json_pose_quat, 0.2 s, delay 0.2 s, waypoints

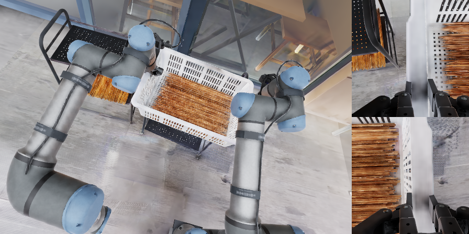R 548 -351 817, 20 -2 -98, -8 -100 1, 22. L 581 125 816, 40 -3 -91, -7 -100 0, 22. Camera 3 3 1496, 51 -6 -86, 23 -95 20
{"right": {"position": [0.548, -0.351, 0.817], "rotation": [0.008, 0.994, -0.040, 0.103], "gripper": 0.022}, "left": {"position": [0.581, 0.125, 0.816], "rotation": [0.006, 0.978, -0.037, 0.207], "gripper": 0.022}}

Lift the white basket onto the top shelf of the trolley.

{"right": {"position": [0.642, -0.357, 0.813], "rotation": [0.010, 0.992, -0.070, 0.104], "gripper": 0.000}, "left": {"position": [0.674, 0.118, 0.811], "rotation": [0.014, 0.976, -0.070, 0.206], "gripper": 0.000}}
